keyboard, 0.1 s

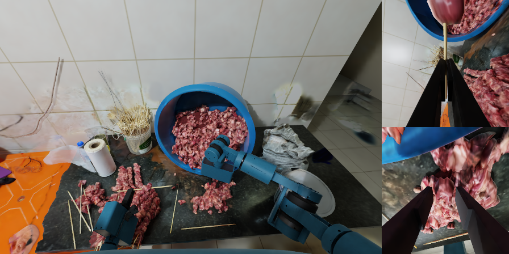R 123 746 464, -1 100 1, 93 2 -36, 31. L -228 600 332, 8 0 100, 34 94 -3, 2. Base. Camera 798, 0 63 77, 100 -1 0

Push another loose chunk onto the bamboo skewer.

R> f1 x25 L> x2
